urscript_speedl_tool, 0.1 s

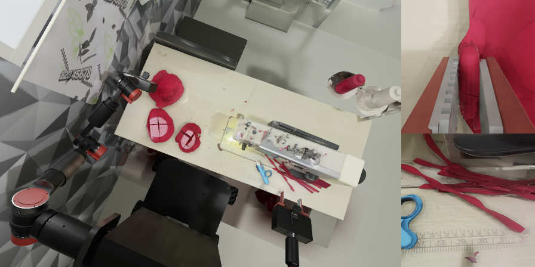R 386 905 -160, 30 63 72, 92 1 -39, 70. L -266 1016 394, 13 94 32, 92 0 -38, 9. Camera 1044, 0 99 13, 100 0 0

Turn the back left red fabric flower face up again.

speedl(in_tool([0.000, 0.000, 0.000, 0.00, 0.00, 0.00]), a=5) # right
rq_move(0) # right
speedl(in_tool([0.000, 0.000, 0.000, 0.00, 0.00, 0.00]), a=5) # left
rq_move(255) # left
